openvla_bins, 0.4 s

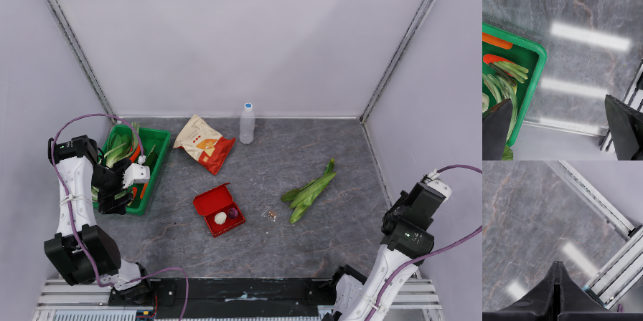R 429 154 773, 52 -9 85, 72 58 -38, 0. L -353 113 857, 40 44 81, 26 79 -55, 85. Camera 981, 2 -56 -83

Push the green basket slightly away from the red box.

done
